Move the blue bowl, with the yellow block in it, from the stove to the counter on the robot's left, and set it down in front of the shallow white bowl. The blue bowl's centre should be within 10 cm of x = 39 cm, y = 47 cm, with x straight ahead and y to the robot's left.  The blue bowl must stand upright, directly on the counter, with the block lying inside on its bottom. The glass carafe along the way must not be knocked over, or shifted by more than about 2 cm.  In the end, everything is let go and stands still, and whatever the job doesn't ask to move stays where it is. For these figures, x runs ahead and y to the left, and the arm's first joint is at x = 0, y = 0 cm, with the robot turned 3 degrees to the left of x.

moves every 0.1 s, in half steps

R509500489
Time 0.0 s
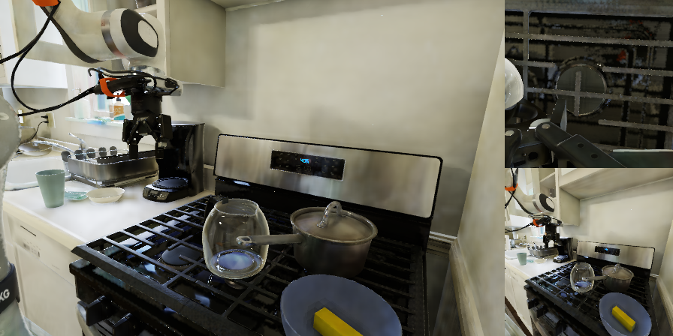C512 R432534416504597476412515546088e403423324

R519500478500498500500
R547500449503492499494
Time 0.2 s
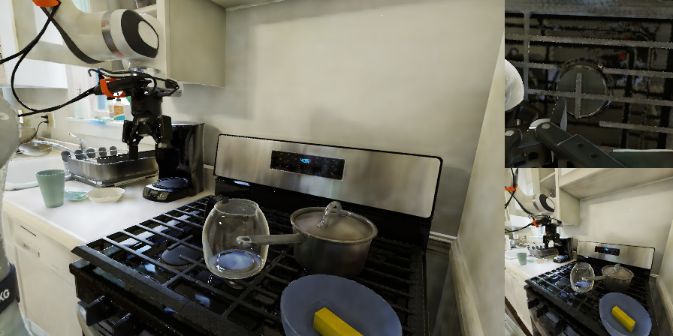C512 R433534415504597476412515545087e403423323

R576496420505488498494
R606494388509480495491
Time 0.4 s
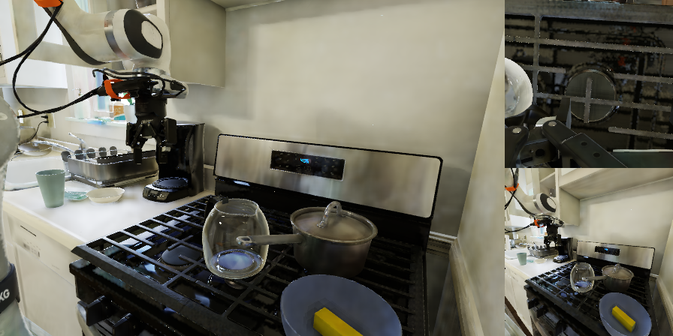C512 R438535410504597475411514543082e402423321

R621492368511474494495
R627490356514468493490
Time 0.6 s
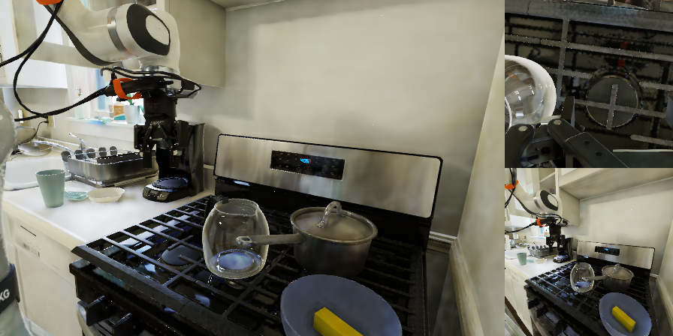C512 R448535401506597477409514538076e400423314

R624492352515464491495
R622492353517462492491
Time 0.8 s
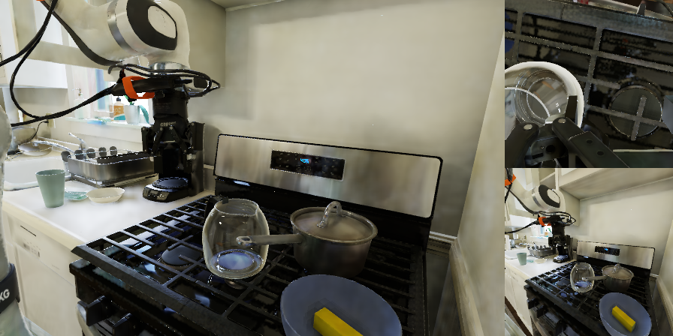C512 R458534390508598480406514531071e397425307

R619494354517460492494
R617496358517458492491
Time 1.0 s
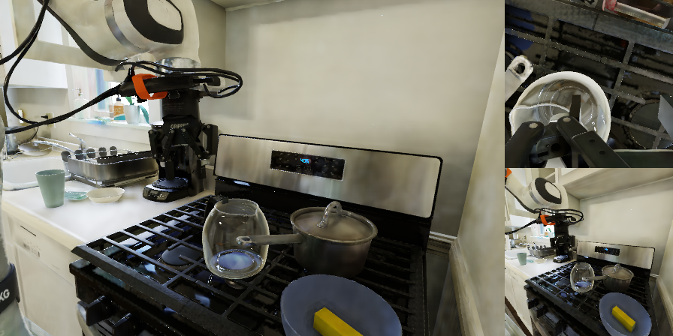C512 R468534379511598483404515523065e393428300

R616496360517456492494
R615504363517456492491
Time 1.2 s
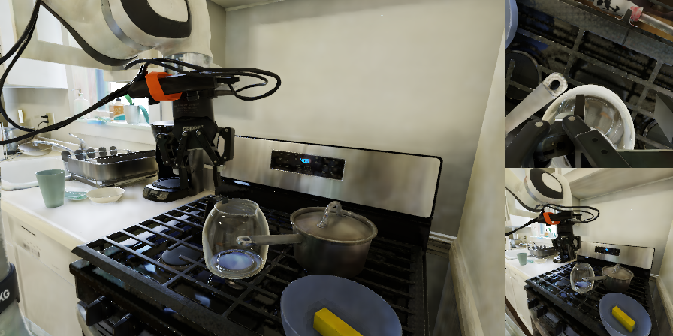C512 R477534368513598488402515513059e390430294

R616512366517458492495
R614530369515460491494
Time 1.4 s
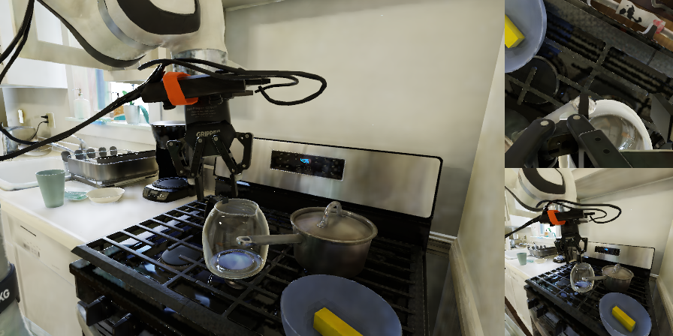C512 R486535357515599493401516504055e387432291

R614546374512462492500
R603562389510468493500
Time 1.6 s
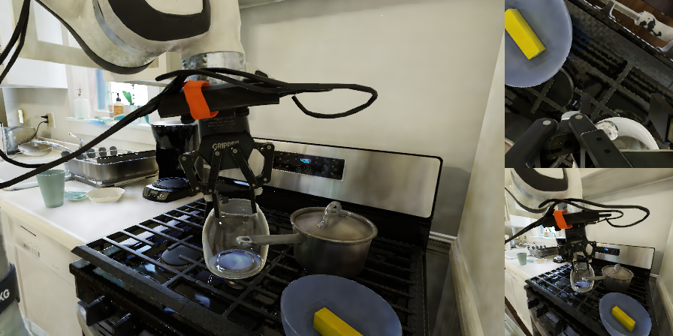C512 R494538348518598498402517496052e387433290

R593572402507472494500
R572566427502480496500
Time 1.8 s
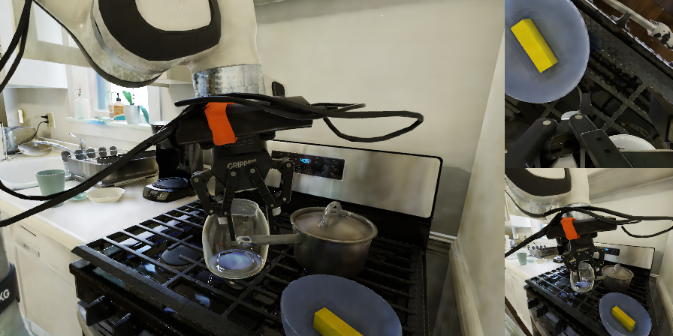C512 R500543341518598503402519491052e390432291

R557554447499486497500
R543530469497492497500e548482520
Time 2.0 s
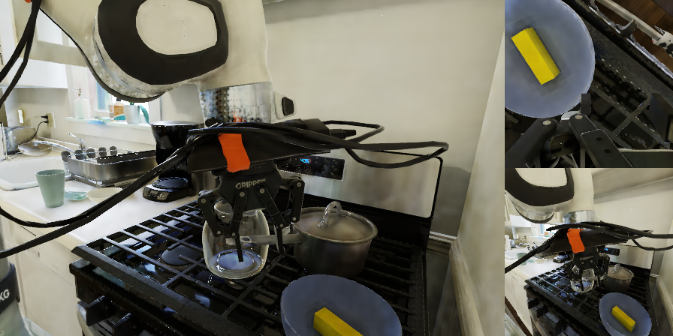C512 R502548337518598504402518489052e394430292

R532512482497494497500e533490510
R526500492497494497500
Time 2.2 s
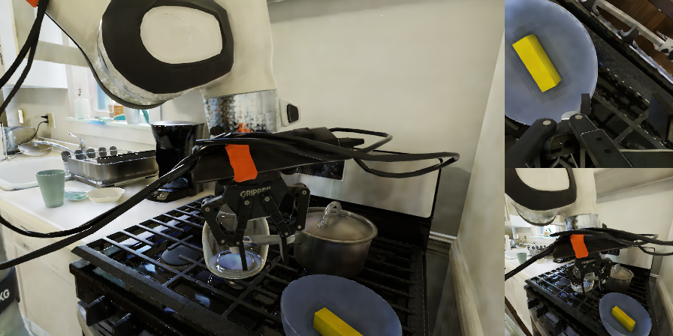C512 R503549336518598503402518488052e396429293

R521496497497496497500
R519494498498496495500
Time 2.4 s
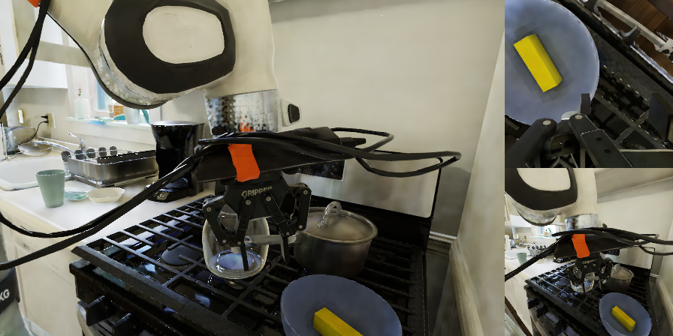C512 R504549336518598503403518487052e396429293

R517496497
R514498498
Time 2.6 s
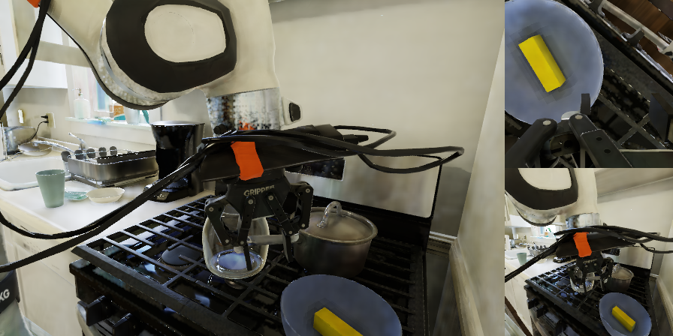C512 R505549336519598503403520486052e397429294

R510500498
R504500500
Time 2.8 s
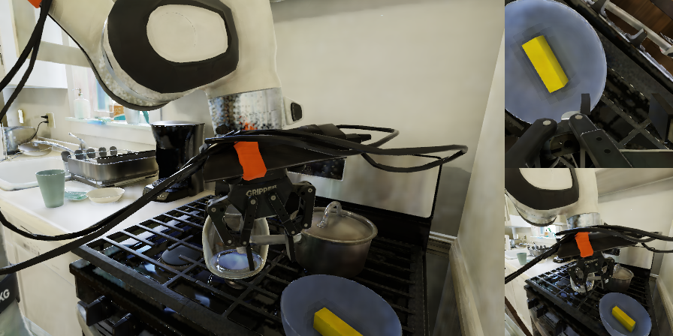C512 R506549336520598503403520486052e397429294

hold
hold
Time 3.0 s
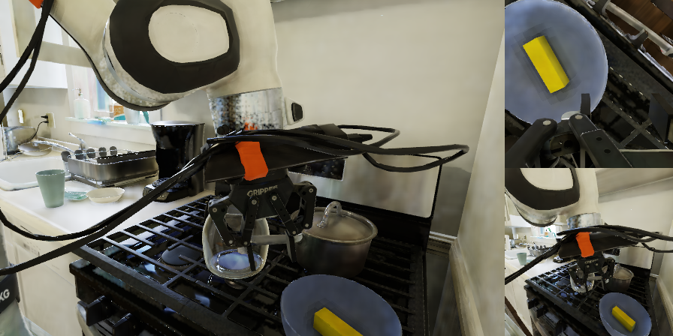C512 R506549336520598502403520486052e398429294

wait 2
R504514502
R505528502
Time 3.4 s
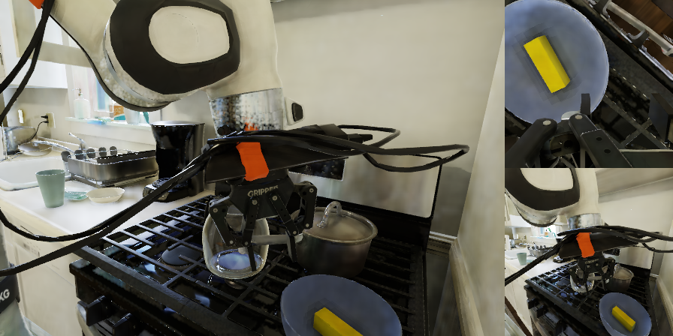C512 R506549336520598503403521486052e398429294

R513566506501502503500
R518598508
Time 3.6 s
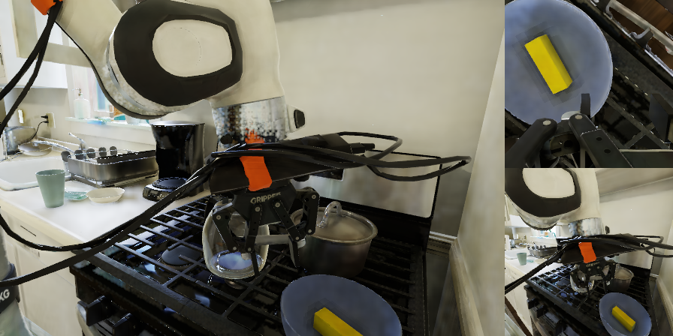C512 R508552336521598504403521486052e402428296

R518612508
R515614505497504503500
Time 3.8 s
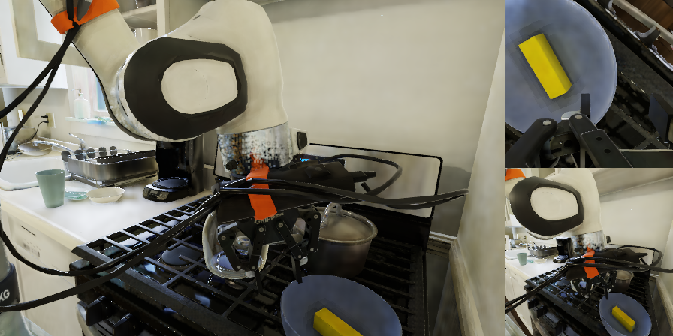C512 R509560337521598505403521486052e411426302

R515606500497504503500
R517598497495504502500
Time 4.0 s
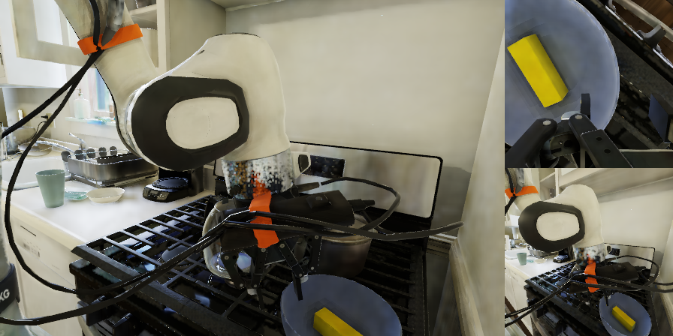C512 R510567338520598505403521487052e420425311

R516584494495502502500
R515570491493502501500
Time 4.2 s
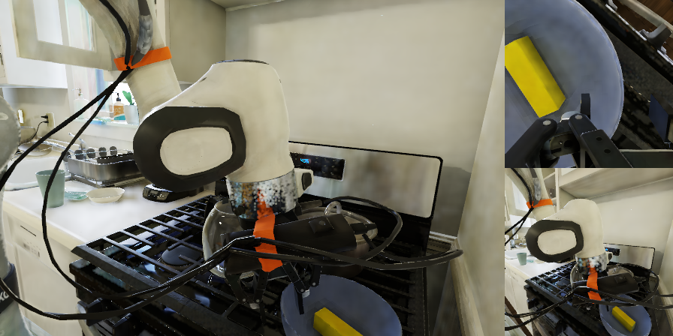C512 R511573339520598506403520487052e426425320

R509548489491502500460e548516636
R505534489494502499460e531514595
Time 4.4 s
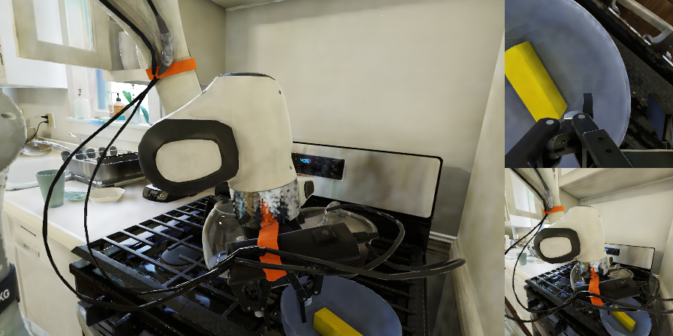C512 R513575338520598504403521487044e429425328

R499524493496500500460
R494516493497502503462
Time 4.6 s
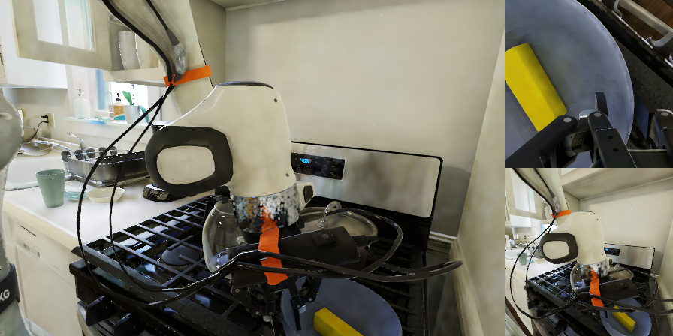C512 R513577338521598502403521486024e431426334

R494508493501502503472
R495504498504504502481
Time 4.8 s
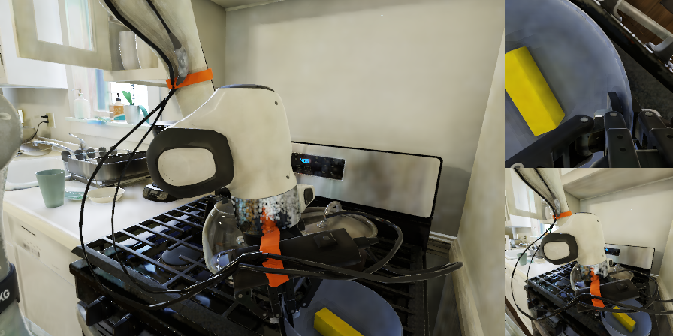C512 R513577337521598501403521485008e431427335

R494502499504504502491
R489504504503504503494
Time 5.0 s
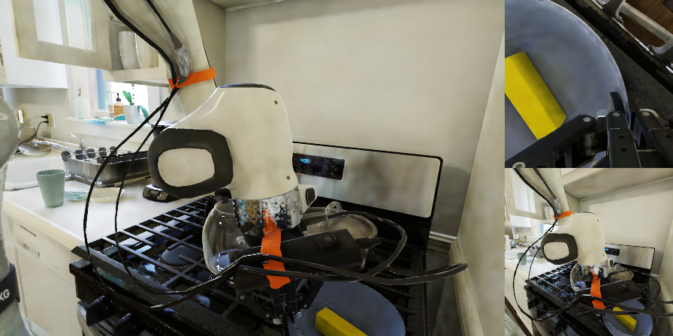C512 R514577337521598501403521486006e432427335

R488504508503502503495
R488504508503502503495
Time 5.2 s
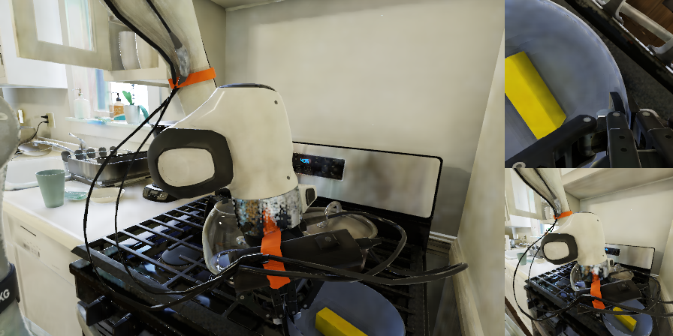C512 R514577337521598501403521486006e432427335

R488504508
R489504506
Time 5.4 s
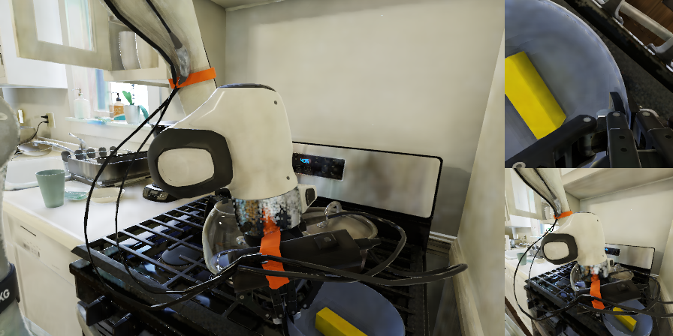C512 R514577337521598501403521487006e432427335

R489504506
R489504506
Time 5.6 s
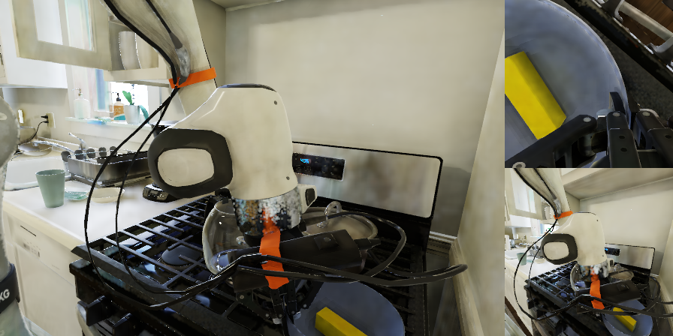C512 R514577337521598501403521487006e432427335

R489496506
R489488504
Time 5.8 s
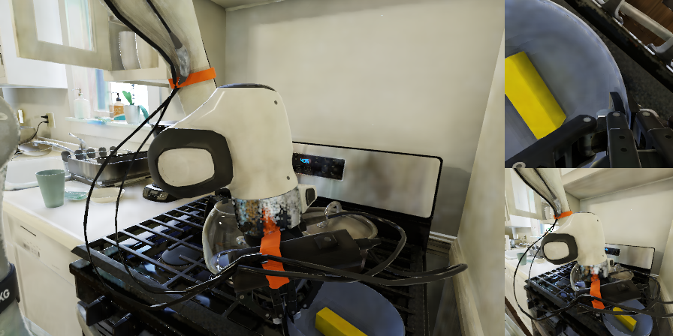C512 R514577337521598501403521486006e431426335

R489464506
R486442507505504502495
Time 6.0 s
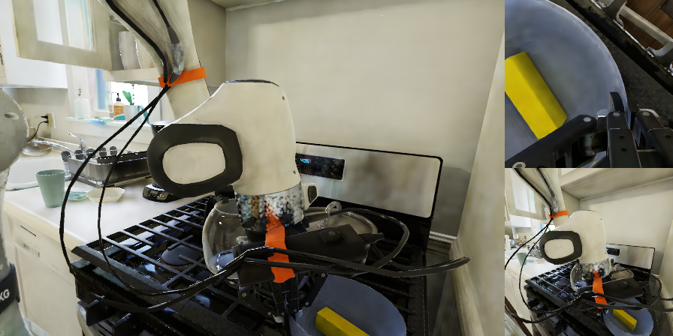C512 R514576336520598499403519484006e430426332

R485410509508504501495e409488307
R488378508509506500495e378494289
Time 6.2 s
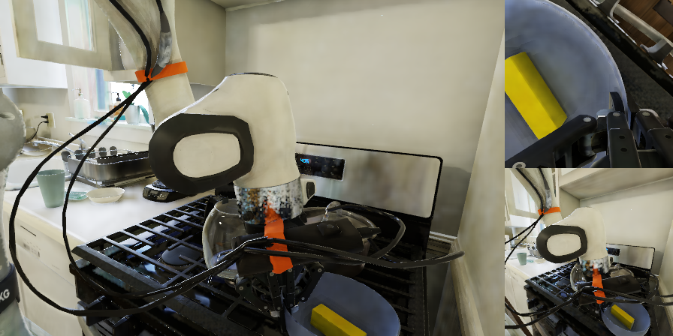C512 R512574337517599499403516483006e428425324

R497362501511508496495e363502298
R510354498510508492495
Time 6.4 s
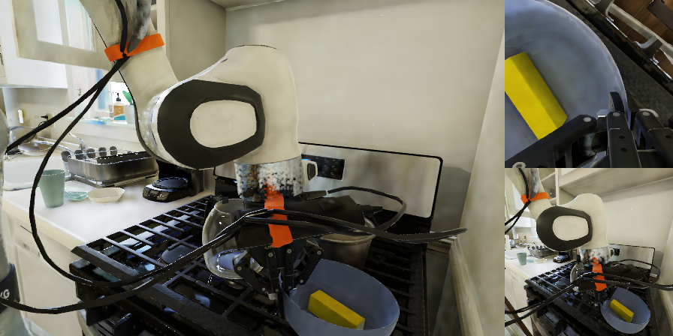C512 R512566337516599499403516484006e420424312

R509384500510506492495
R500420504507506494495
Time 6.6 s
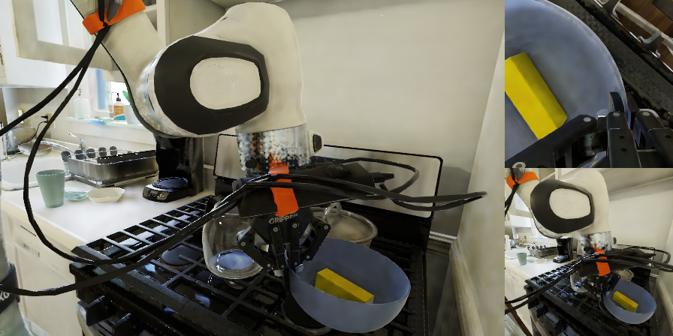C512 R513557337518598502403518485006e413425303

R496456505504504495495
R497478503
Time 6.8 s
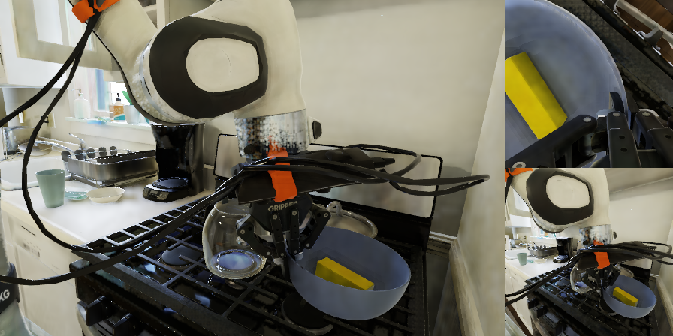C512 R512554338518598503403519486006e409426300

R498488499
R499494497
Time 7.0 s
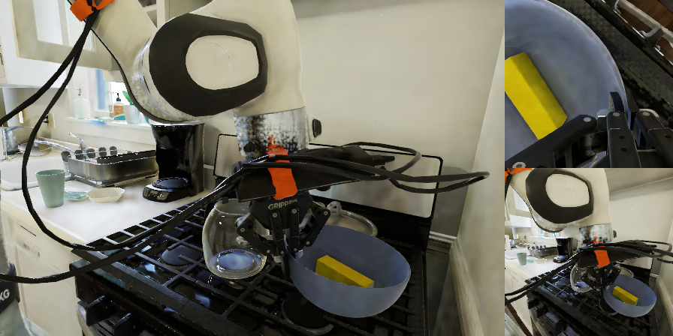C512 R512553338518598503403519486006e409426299

R499494497
R499494497
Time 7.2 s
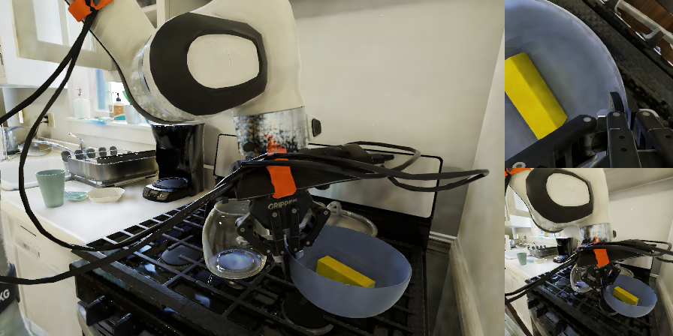C512 R512553337519598502403519486006e409426299

R498494499
R497496501
